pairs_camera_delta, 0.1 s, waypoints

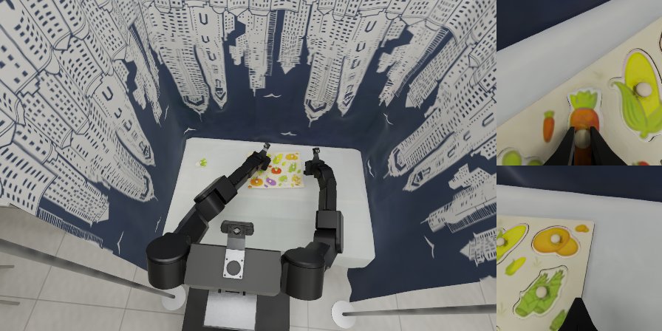R 303 -10 1415, -29 -28 92, 96 -10 27, 0. L 95 -38 1483, 41 -17 90, 82 50 -28, 11. Camera 1294, 1 -49 -87

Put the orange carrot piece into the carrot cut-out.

R: position x=-1 y=+0 z=+1 rotation rx=-0.2 ry=+0.2 rz=+0.1 | L: position x=+2 y=+1 z=+0 rotation rx=-0.5 ry=-0.2 rz=+0.1 grip=-8
